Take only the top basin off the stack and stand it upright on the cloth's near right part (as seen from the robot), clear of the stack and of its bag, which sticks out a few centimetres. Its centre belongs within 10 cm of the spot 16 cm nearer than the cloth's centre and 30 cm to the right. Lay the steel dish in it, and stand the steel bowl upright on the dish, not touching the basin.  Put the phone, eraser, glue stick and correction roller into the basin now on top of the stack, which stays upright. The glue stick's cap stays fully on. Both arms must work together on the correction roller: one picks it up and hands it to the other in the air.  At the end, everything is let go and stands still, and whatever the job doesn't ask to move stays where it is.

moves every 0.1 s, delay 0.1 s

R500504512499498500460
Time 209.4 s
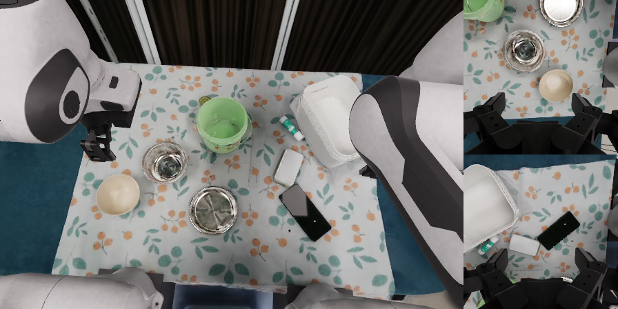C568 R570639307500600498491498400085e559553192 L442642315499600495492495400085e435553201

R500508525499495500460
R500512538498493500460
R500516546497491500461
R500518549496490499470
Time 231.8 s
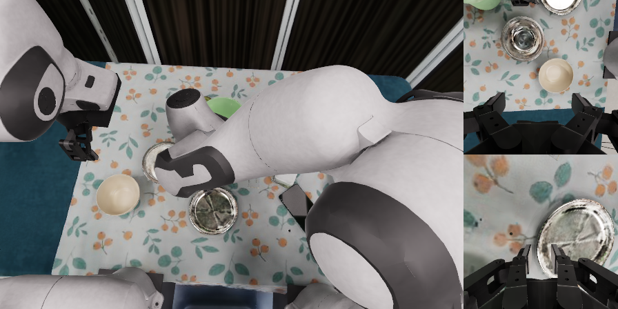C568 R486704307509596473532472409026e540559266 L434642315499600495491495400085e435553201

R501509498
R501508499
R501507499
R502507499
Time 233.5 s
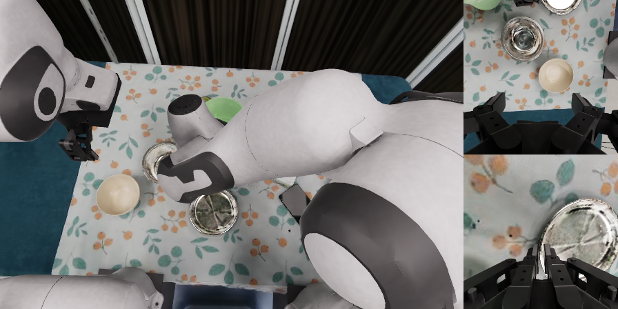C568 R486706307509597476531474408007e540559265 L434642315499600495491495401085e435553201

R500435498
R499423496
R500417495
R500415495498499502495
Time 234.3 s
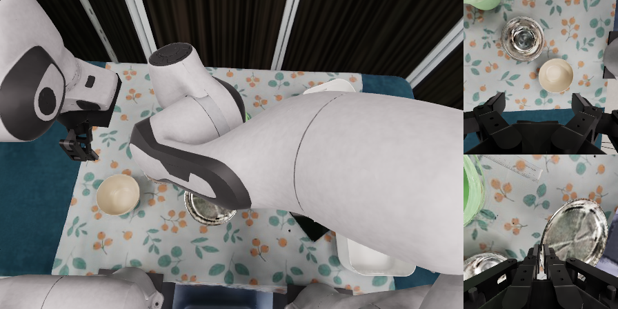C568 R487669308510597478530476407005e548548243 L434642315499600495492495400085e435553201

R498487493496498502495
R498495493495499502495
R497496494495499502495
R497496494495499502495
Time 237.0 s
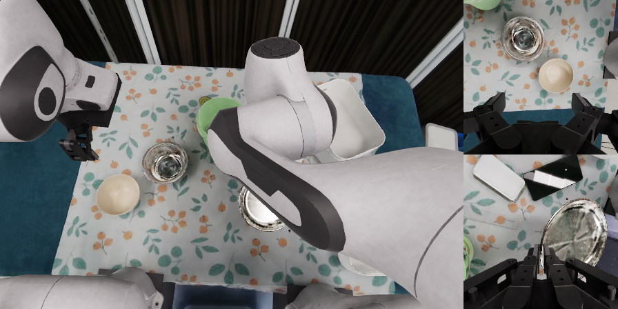C568 R522663304505597477520476405005e558546220 L434642315499600495492495400085e435553201

R543502496506503500495
R549503496507503500495
R540503497506502500495
R542502497506502499495
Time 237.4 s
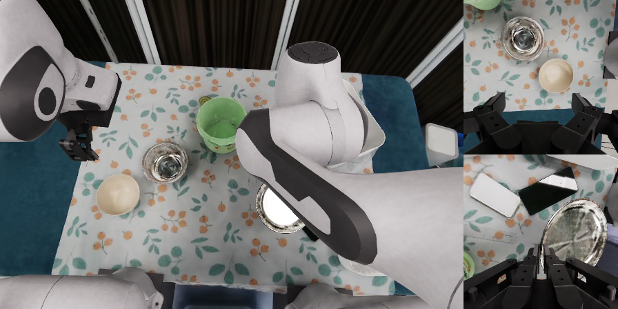C568 R533663303503598478516478404005e559546214 L434642315499600495492495400085e435553201

R545502496506502499495
R550502496507502499495
R540503497506501499495
R541503496506502499495
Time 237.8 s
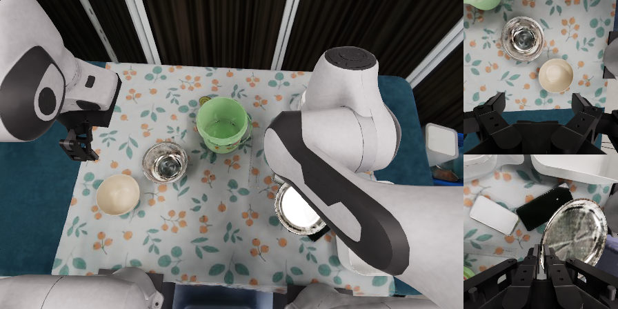C568 R545663302501598480513480403005e560547209 L434642315499600495492495400085e435553201

R543503496506502499495
R549503496506503499495
R539503497506502499495
R540503497506502499495
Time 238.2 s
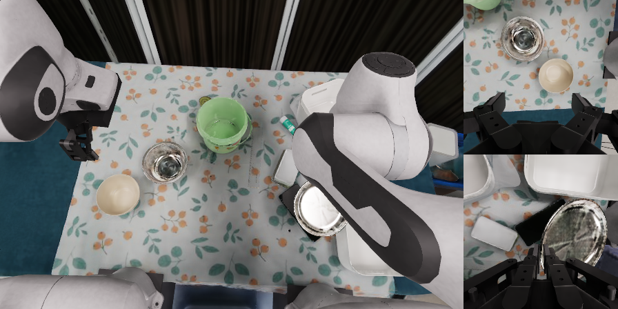C568 R557663301500598482509483402005e561548205 L434642315499600495492495400085e435553201

R542503496506501498495
R548503496506502498495
R537503496505501498495
R538503496505502499495
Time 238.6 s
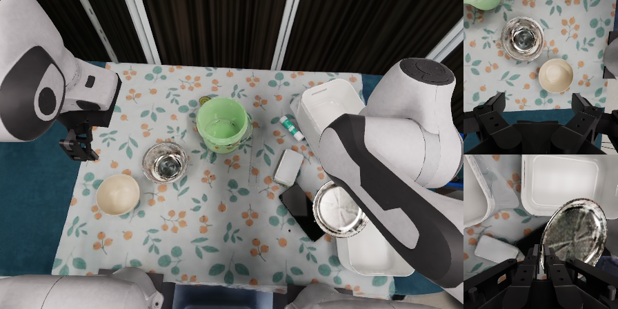C568 R568663300500599485506485401005e560549202 L434642315499600495492495400085e435553201

R540503496506502499495
R547504496506502498495
R537504496505501498495
R537508495505502499495
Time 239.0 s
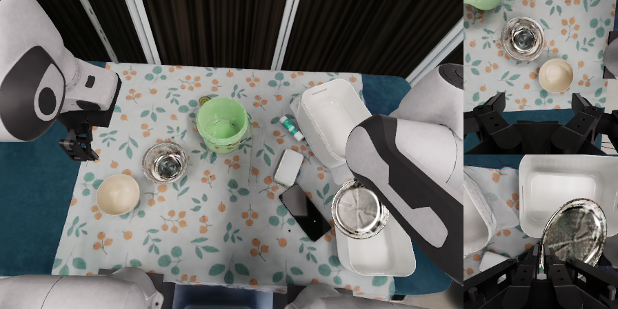C568 R580663299499599487502487401005e560549201 L434642315499600495492495400085e435553201

R538511495505502499495
R543515494505502498495
R536528491504501498495
R526540490503500498495
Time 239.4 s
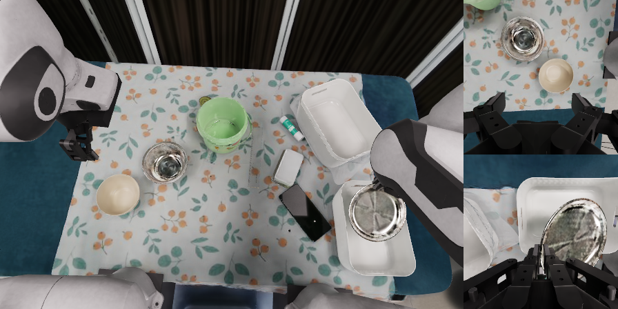C568 R591665298498600491498491400005e560549201 L434642315499600495492495400085e435553201

R516549488
R508554487
R505555487
R503555487
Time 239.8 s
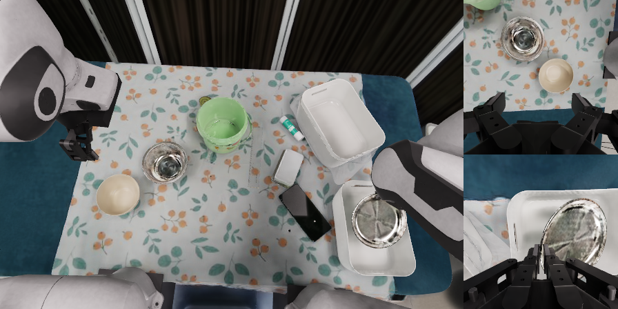C568 R596677294499600492497492400005e561547208 L434642315499600495492495400085e435553201

R503541491
R503539491
R503536492
R503536492
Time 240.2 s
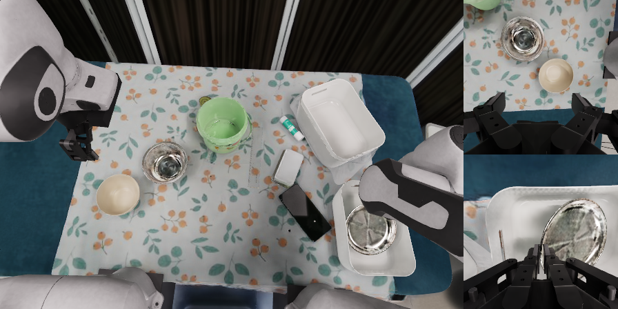C568 R596689292499600492497492400005e564546218 L434642315499600495492495400085e435553201

R502531492
R502527492
R502523494
R501521493
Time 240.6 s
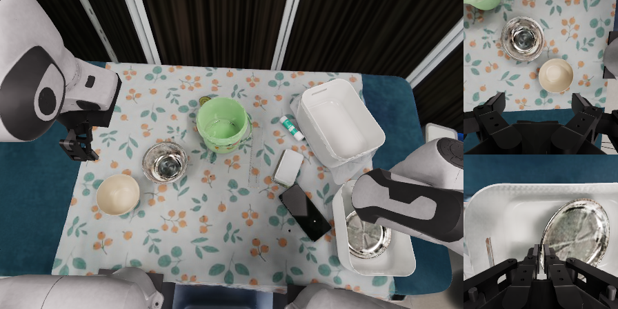C568 R596696290499600492497492400005e567546227 L434642315499600495492495400085e435553201

R501520492
R500520491
R500519491
R499518491
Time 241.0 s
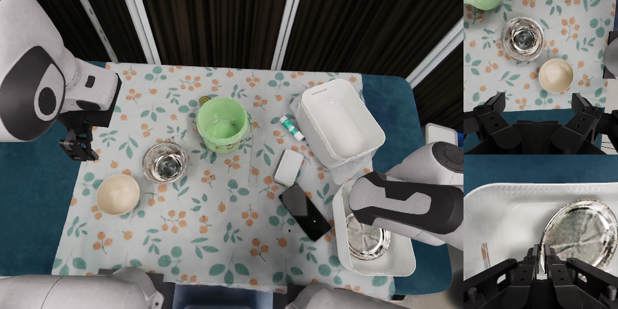C568 R597700290500600492497492400006e569546232 L434642315499600495492495400085e435553201

R499516491
R499515490
R499513491
R499512491
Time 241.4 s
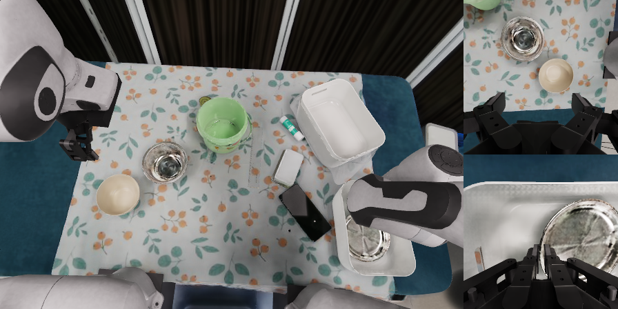C568 R597702290500600492497492400007e570546235 L434642315499600495492495400085e435553201

R498510491
R498509492
R498509492501499500514
R498508492501499500512
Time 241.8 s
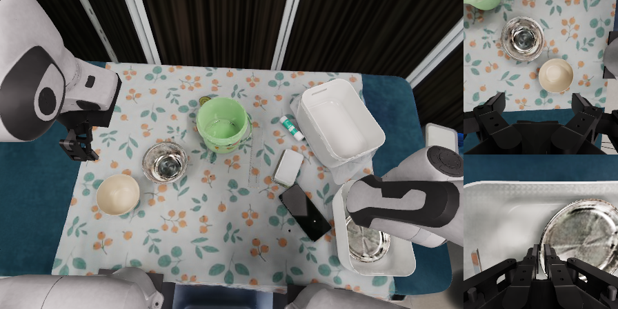C568 R597703289500600492497492400007e570546237 L434642315499600495492495400085e435553201

R498507493500499500511
R499503497
R499499503
R500497505
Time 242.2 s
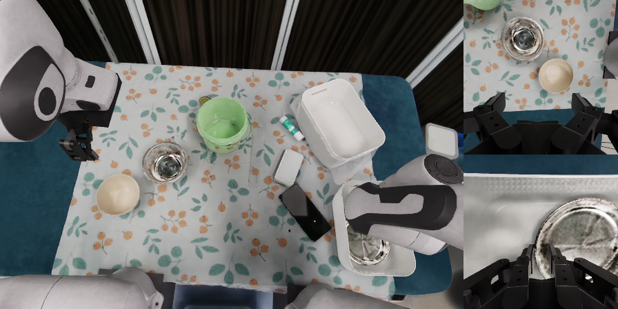C568 R597706286500600492498492400019e571547238 L434642315499600495492495400085e435553201

R500497505
R500497504
R501497503
R501497503
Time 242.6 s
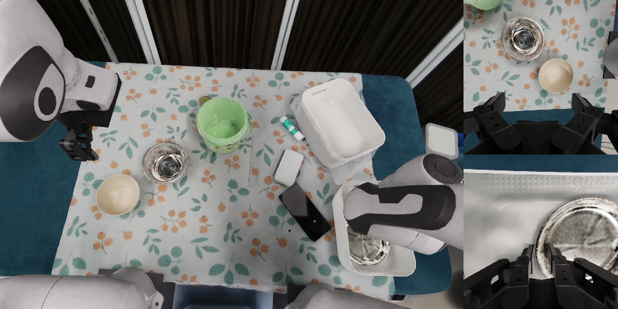C568 R596706287500600492499492400019e571547239 L434642315499600495492495400085e435553201

R501497502
R500498501
hold
hold
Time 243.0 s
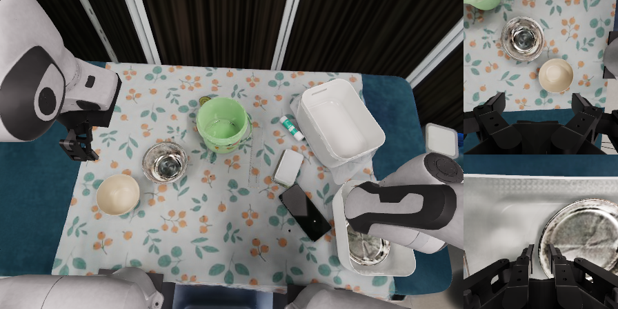C568 R597705288500600493499493400019e571547238 L434642315499600495492495400085e435553201

hold
hold
R499486502 L495500500
R499472506 L491500500
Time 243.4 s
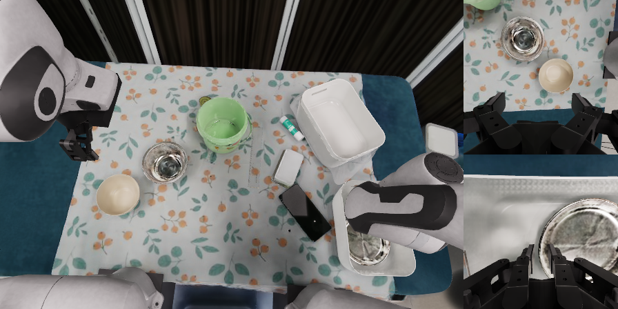C568 R597705288500600493498493400019e571547237 L434642315499600495492495400085e435553201

R500458511 L486500500
R500450514 L481500500
R499447514 L477500500
R498459510 L479500500
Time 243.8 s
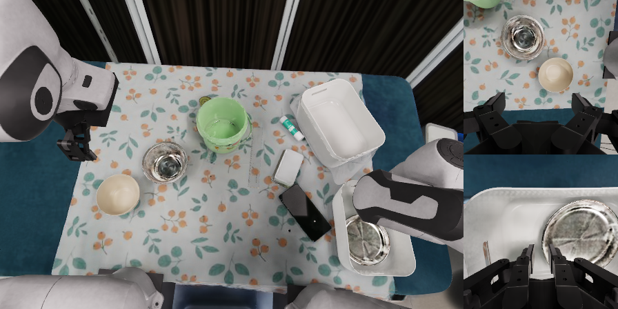C568 R597695290499600491498491400019e568546226 L432642315499600495493495400085e435553201

R493461510 L477500500
R488462511 L475500501
R485458514 L472500501
R487467513 L476499502
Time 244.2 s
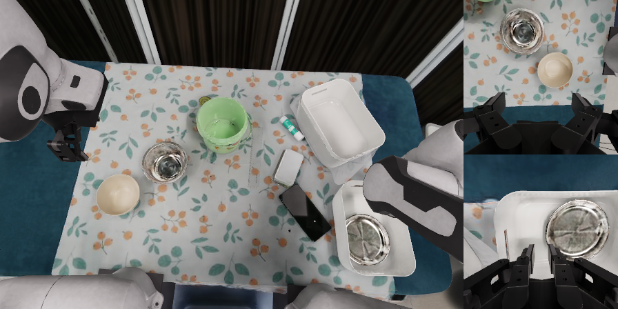C568 R596683293500600492498492400019e564546212 L428642315499600495494495400085e436553201

R476476514501500501517 L475499502
R465486515500500501517 L473499503
R456491516499500501514 L470499503
R463495514499500501506 L474499504
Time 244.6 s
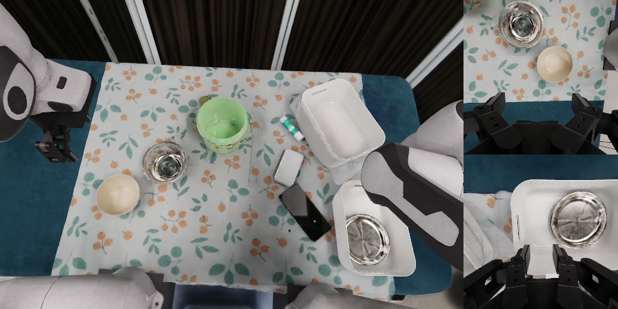C568 R590675297501600493498493400033e562548206 L423642315500600495494495400085e436553201

R463497514 L473499504
R461499514499501501500 L472499505
R456500515 L470498505
R463501513 L473499505
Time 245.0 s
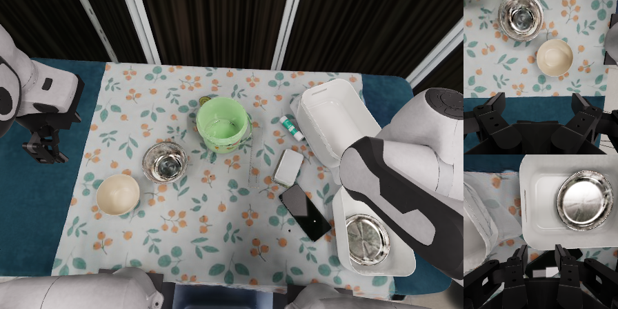C568 R579673301501600492498492400036e562548206 L418642314500600496493496400085e436553201

R461503514497500501500 L474499505
R459504515497501502500 L475499505
R454505518497501502500 L474499505
R463505516497501501500 L476499505
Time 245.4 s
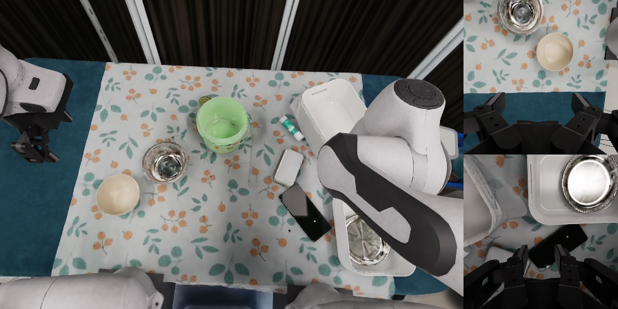C568 R568672304501600492498492400036e562547208 L413642315500600496493496400085e436553202

R461506516497500501500 L477499505
R459506516497500501500 L478499505
R453506518497501502500 L478499504
R461506515497501502500 L480499504
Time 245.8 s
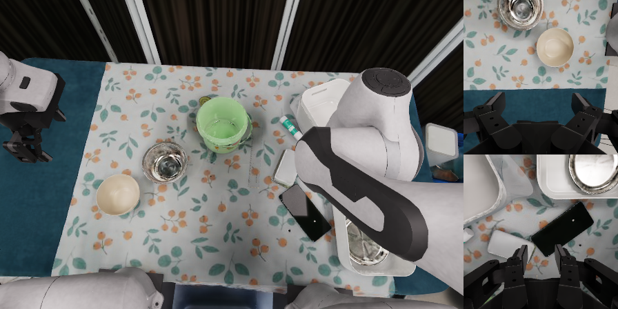C568 R557672308501600491499491400036e562546213 L410642315500600496493496400085e436552203

R459506516496501502500 L483499504
R457507516496501502500 L486499504
R452507518496500502500 L487499504
R459507515497500501500 L487499504
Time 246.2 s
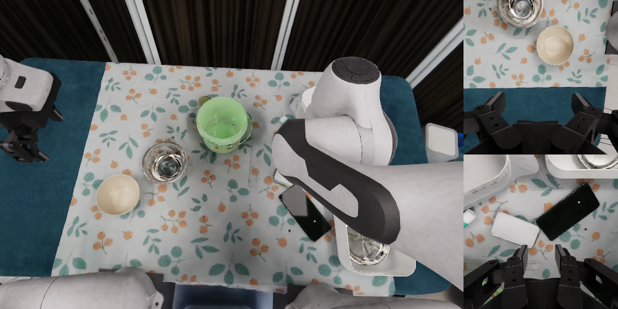C568 R546672312501600490498490400036e561546219 L409642315500600496493496400085e436552203

R457508515497500501500 L489500504
R455508516496501502500 L492500503
R450508517496501502500 L496500502
R459508515496501502500
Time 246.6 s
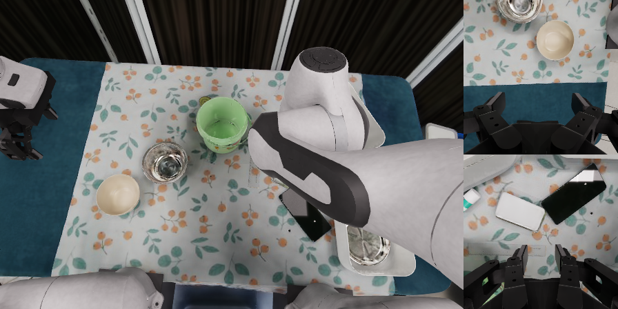C568 R535672316502599490499490401036e559545225 L406642316499600495492495400085e435551205

R457509515496501502500
R455509515496501502500
R449509517496501502500 L502500498
R456509514496500502500 L502500498
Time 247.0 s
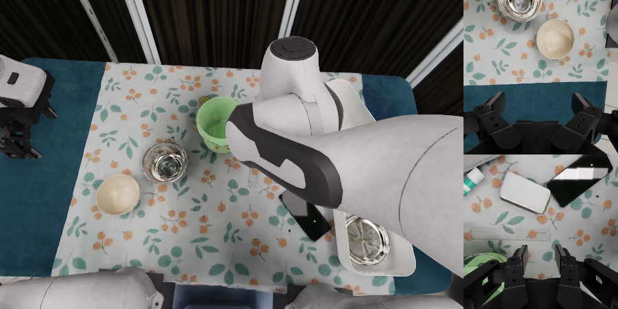C568 R524671320502599489498489401036e557546232 L405642316499600495491495401085e435551206

R455510514496500503500 L502500498
R454510515496501503500 L502500498
R449510516496501502500 L502500498
R457510513496501502500 L502500498
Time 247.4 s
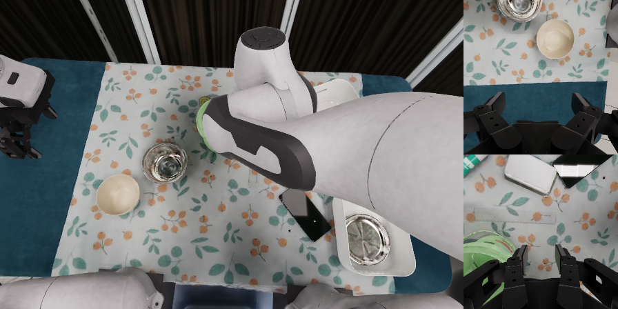C568 R513671324502599488498488401036e554547239 L405642316499600495491495401085e435551206

R455511514496500502500 L502500498
R454511515496500502500 L502500498
R450511518496500501500 L502500498
R458511515496500501500 L501500498
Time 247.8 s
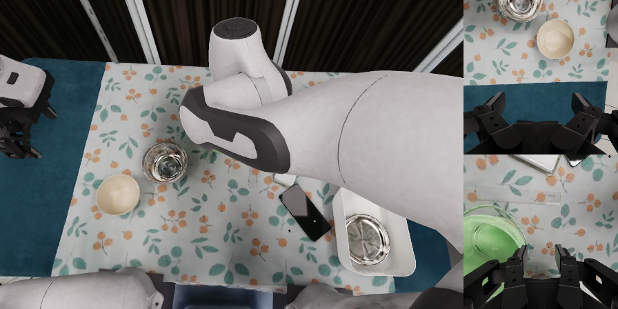C568 R501671328500599487498487401036e551548246 L405642316499600495491495400085e435551206

R457512516496500501500 L501501499
R455512517496500501500
R451512518497500500500
R459512515497499500500
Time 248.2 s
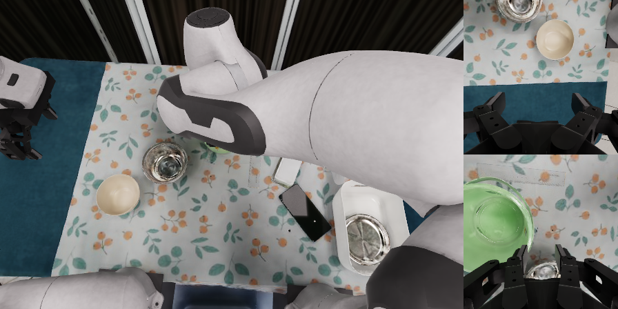C568 R490671332500599485497485401036e548551253 L405642316499600495491495400085e435551205

R457513516497499500500
R455513517496499501500
R450513519496500501500
R458513516496500501500
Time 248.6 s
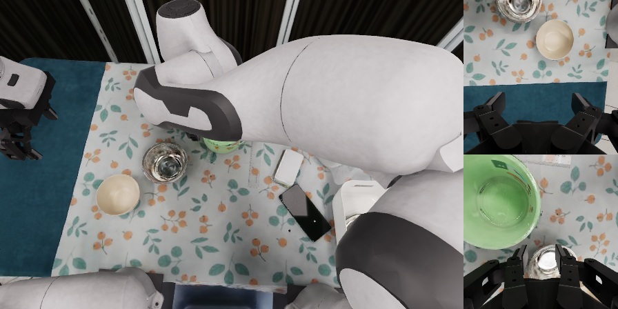C568 R479670335500599484498484401036e544555260 L405642316499600495491495401085e435551205

R456517515497500501500
R457520515497500501500
R458520514497500500500
R461520512496499500500
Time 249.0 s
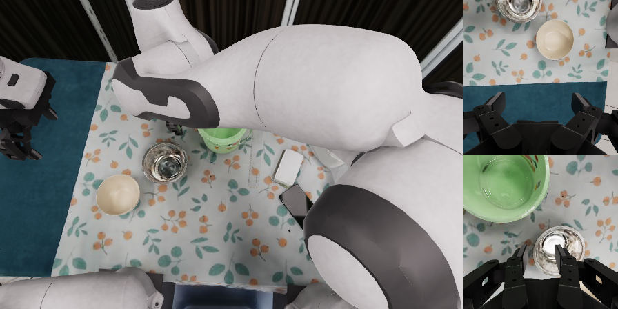C568 R468671339500599484497484401036e539560266 L405642316499600495491495401085e435551205

R469519510497499501500
R477522508497500501500
R485525505
R489526503
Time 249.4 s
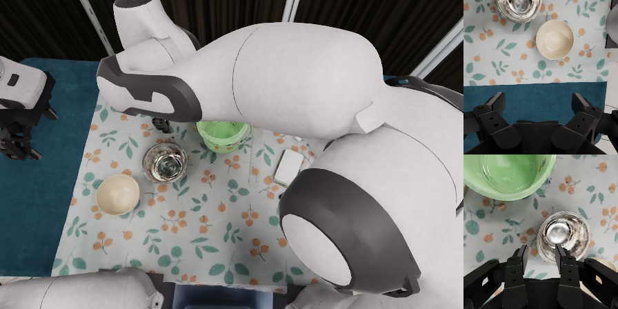C568 R461674341500598483498483402036e536564271 L405642316499600495491495401085e435551205

R490525502
R489523501
R489523502
R489523502
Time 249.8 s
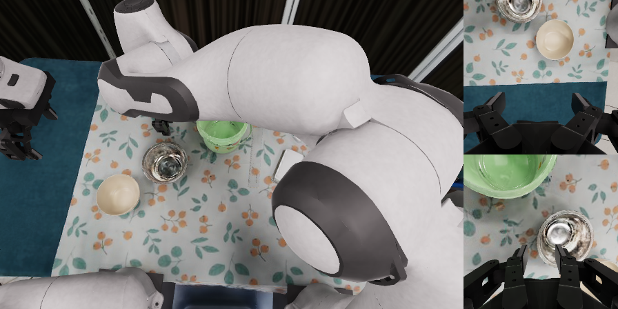C568 R460677341501598481497481402036e534566273 L405642316499600495491495401085e435551205

R489523502
R489520503
R490518504
R491515504
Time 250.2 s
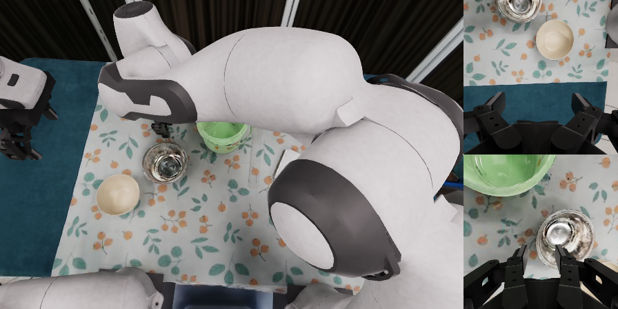C568 R460679340502598481497481402036e534567273 L405642316499600495491495401085e435551205

R491514504
R491514504
R491515504
R493514503
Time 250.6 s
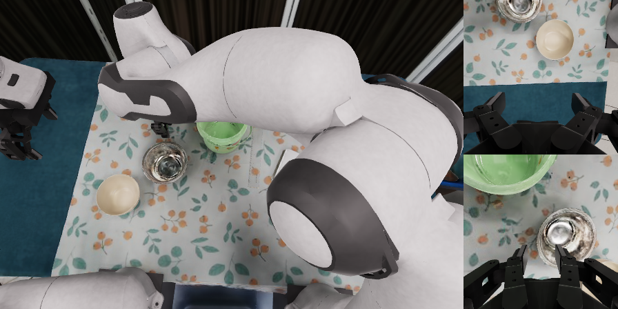C568 R459680341501598481497481402036e533567274 L405642316499600495491495400085e435551205

R494510502
R496504501
R498499500
R500497500
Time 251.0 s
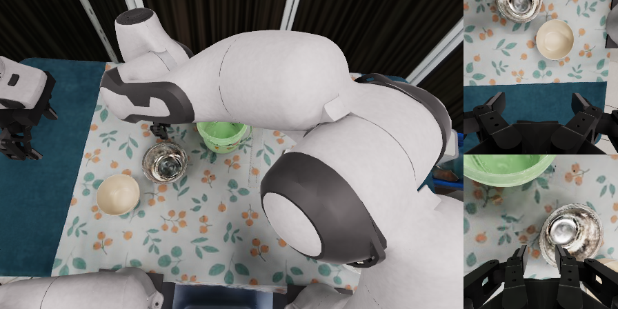C568 R457684342500598481498481402036e533570276 L406642316499600495492495400085e435551205

R501497500
R503498499
R503498499
R503499499
R503499498
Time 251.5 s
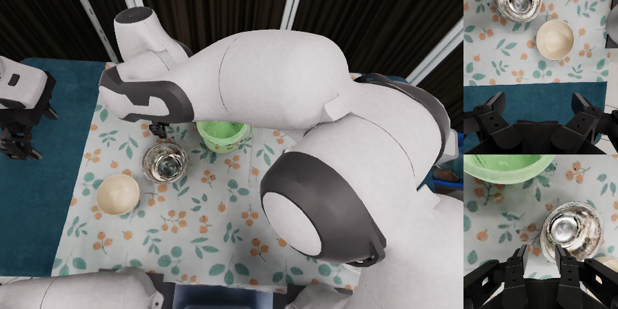C568 R457683342499598481498481402036e532570276 L406642316499600495492495400085e435551206

R503499498
R502499498
R502499498
R501510495
R501522492
R500533490
R498541490
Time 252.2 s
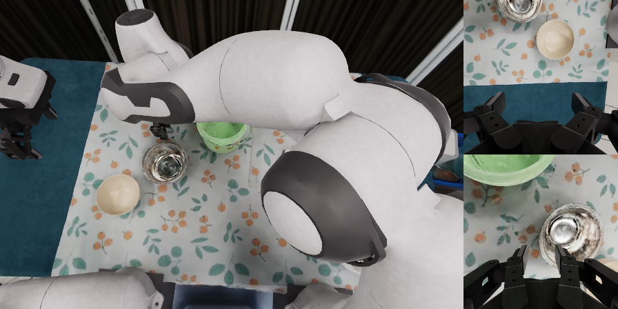C568 R458685341500598480498480402036e532570277 L405642316499600495492495400085e435551206

R496539492
R496534494
R496525497
R496519499
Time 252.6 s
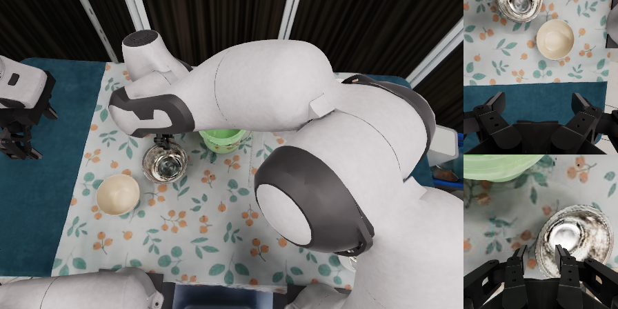C568 R458695338500598479498479402036e531573279 L405642316499600495492495400085e435551206

R497514501
R497512501
R498510501
R498509501
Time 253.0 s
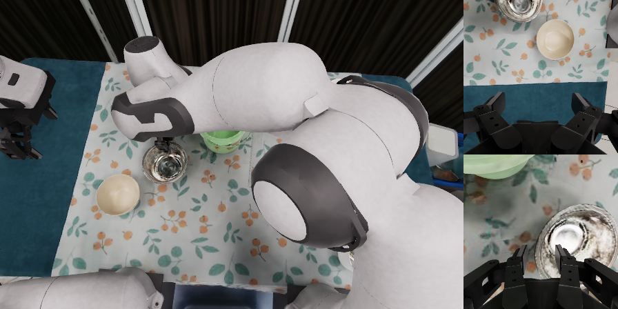C568 R457698337500598479498479402036e531574279 L405642316499600495492495400085e435551206

R498508501
R498507501
R498507501
R498506501
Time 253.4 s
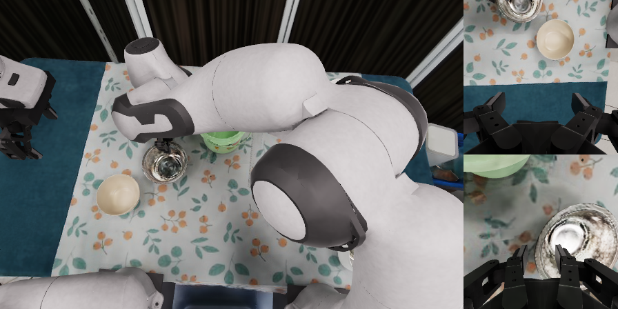C568 R457699337500598480498480402036e531574280 L405642316499600495492495400085e435551206

R499505501
R500503502
R501501502500500500464
R501499502500500500464
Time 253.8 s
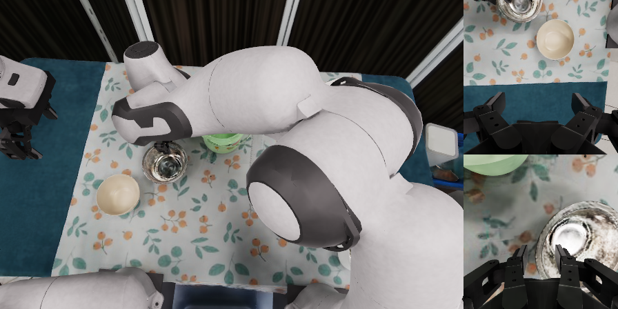C568 R457700337500598481498481402034e530575280 L405642316499600495492495400085e435551206

R500499501500500500467
R499499500500499500476
R499499500500499500485
R499499500500499500488
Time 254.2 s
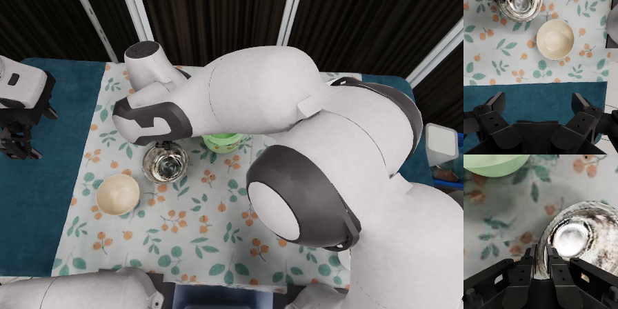C568 R457700338500598481498481402011e530575280 L405642316499600495492495400085e435551206

R499491500500499500489
R499483500500500500489
R499470500
R500458500
R501442498
